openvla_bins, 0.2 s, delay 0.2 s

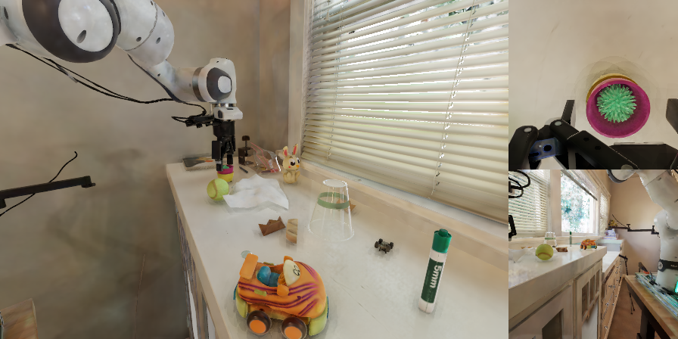R -101 -5 864, 0 96 26, 28 -25 92, 88. Camera 281, -1 -96 -28

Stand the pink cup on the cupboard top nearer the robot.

128 128 128 128 128 128 255
